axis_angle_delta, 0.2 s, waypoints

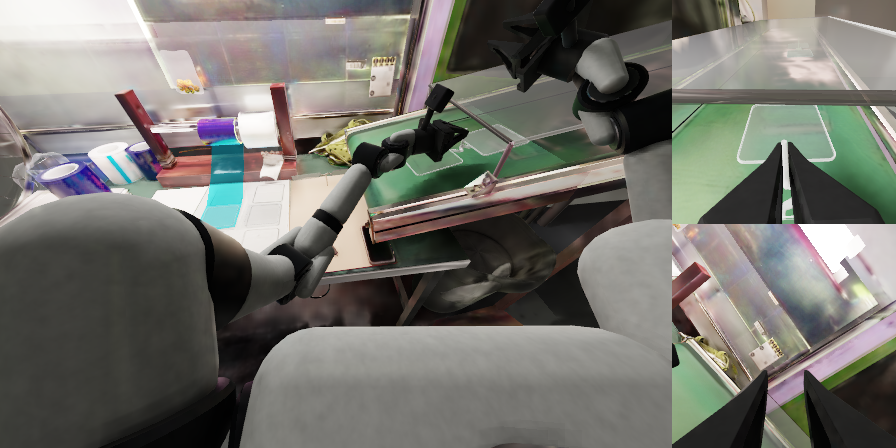R 558 -232 501, 84 52 13, 21 -54 82, 28. L 570 -242 324, 23 -97 5, -97 -23 0, 4. Base. Camera 64 58 547, 69 1 -72, 0 -100 -1

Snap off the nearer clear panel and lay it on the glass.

right position: 0.6 10.8 -3.0; rotation: -0.90 -0.37 0.24 15.8; gripper: 2.8
left position: 2.2 11.4 -0.2; rotation: 0.17 0.98 0.13 1.7; gripper: 0.0
base: 0.0 0.0 0.0
